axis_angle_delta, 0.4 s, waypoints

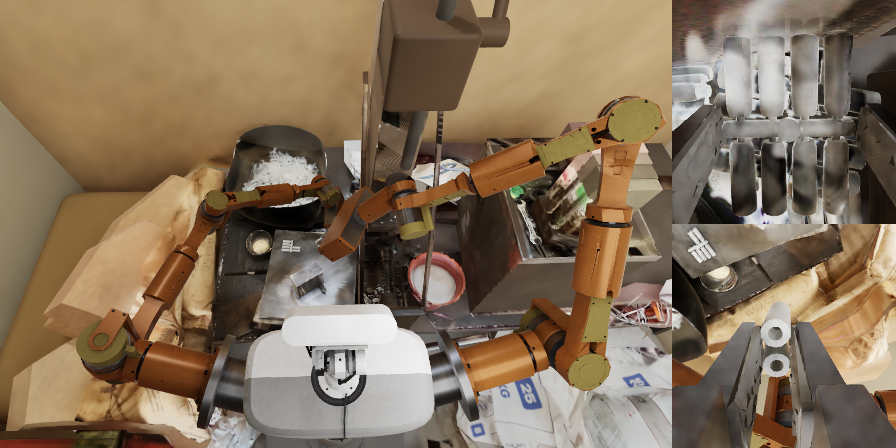R 280 24 482, 11 52 -85, -90 42 14, 8. L 554 -41 64, -2 -29 -96, -100 7 0, 46. Camera -152 13 1286, 51 -2 -86, -3 -100 1

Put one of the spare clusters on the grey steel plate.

right position: 0.2 0.1 0.0; rotation: 0.05 0.25 -0.97 0.5; gripper: 0.0
left position: 0.0 0.0 0.0; rotation: -0.45 0.87 0.19 0.3; gripper: 3.6
